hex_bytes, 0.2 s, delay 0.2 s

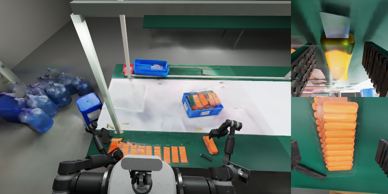R 657 1187 508, 1 100 -1, 100 -1 9, 79. L -366 1289 534, 57 82 1, 0 -1 100, 46. Camera 1310, 0 75 66, 100 1 0

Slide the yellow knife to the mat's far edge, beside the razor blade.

8008008008008008000007FC8018088167EA814819
